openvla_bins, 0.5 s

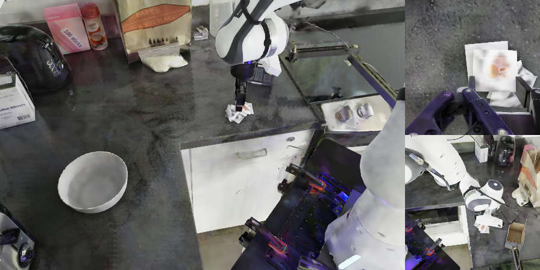R 119 -103 1001, -1 72 69, -7 69 -72, 53. Camera 715, 0 -66 -75

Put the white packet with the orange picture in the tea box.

134 75 91 148 139 158 125
